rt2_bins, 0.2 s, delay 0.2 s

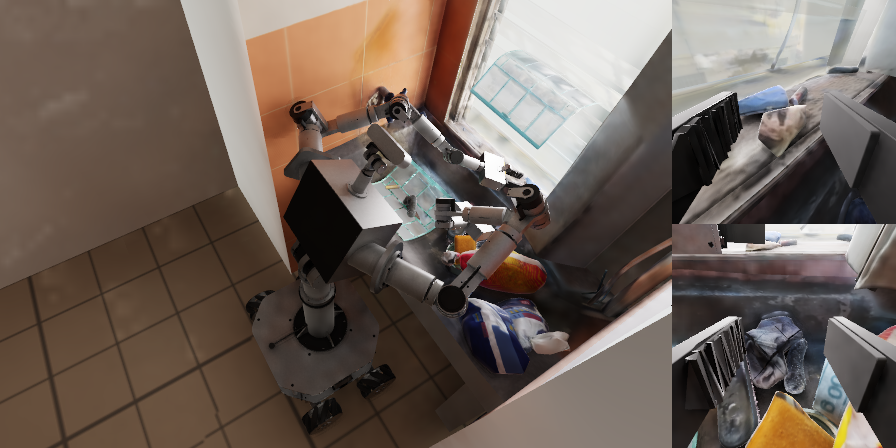R 441 -176 184, 85 0 -53, 0 -100 0, 58. L 666 -106 180, 70 -65 -28, -66 -75 8, 57. Camera -468 -623 1440, 28 47 -84, 86 -51 0

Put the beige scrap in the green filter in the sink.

0 128 128 128 128 128 128 51 129 126 126 128 130 127 56
